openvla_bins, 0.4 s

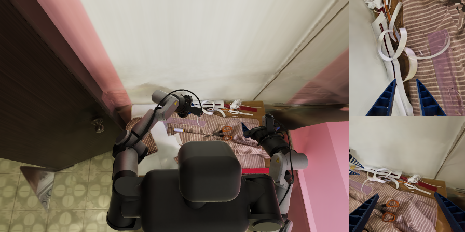R 379 28 1107, -22 -54 81, 97 -24 10, 101. L 98 -41 1306, 53 11 84, -30 95 7, 33. Camera 1307, -2 -33 -94

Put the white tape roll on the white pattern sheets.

128 128 128 128 128 128 255 130 129 133 128 128 128 81
